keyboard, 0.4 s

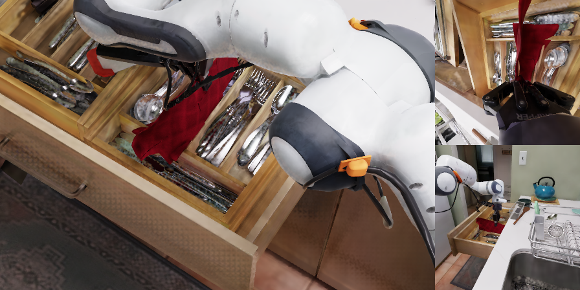R -28 1113 795, 42 89 -21, -74 46 48, 10. Camera 1027, 0 86 52, 100 0 0

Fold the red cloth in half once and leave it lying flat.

> s1 x10
